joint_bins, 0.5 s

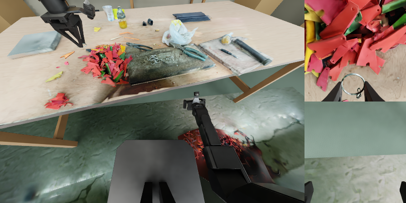R joints 1 9 0 -82 0 0 25, 562 -283 -289, 83 -10 -54, -1 -99 17, 99. L joints 115 -44 -122 70 98 -64 -75, 597 311 104, 1 0 -100, -100 -10 -1, 24. Torso joints 200. Base. Camera 219 23 280, 50 0 -86, 0 -100 0

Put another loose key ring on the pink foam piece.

128 128 128 128 128 128 128 254 121 110 131 101 124 109 120 48 128 128 128 128
